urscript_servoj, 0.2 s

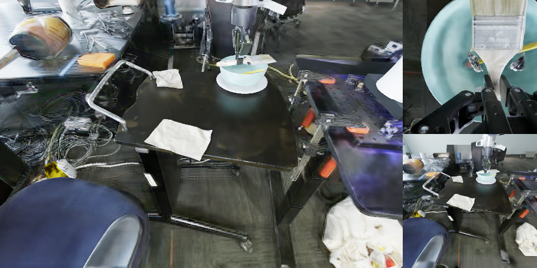R joints -13 25 -12 -142 20 164 -62, 398 -220 90, -3 0 -100, -29 96 1, 14. Camera 439 463 386, 10 -71 -70, -99 -13 -1
servoj([-0.2316, 0.4324, -0.2067, -2.4751, 0.3489, 2.8688, -1.0799])
rq_move(214)

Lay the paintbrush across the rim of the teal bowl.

servoj([-0.2579, 0.4351, -0.1736, -2.4815, 0.3708, 2.9067, -1.1152])
rq_move(254)
